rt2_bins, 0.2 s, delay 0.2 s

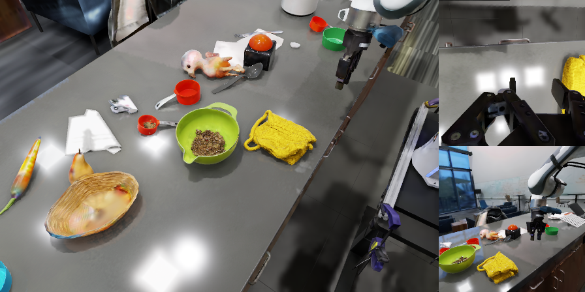R 359 33 138, -11 27 -96, 10 96 26, 52. Camera 292 832 743, 33 -51 -80, -84 -55 0

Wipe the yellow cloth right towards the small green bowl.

0 139 143 118 143 121 127 103
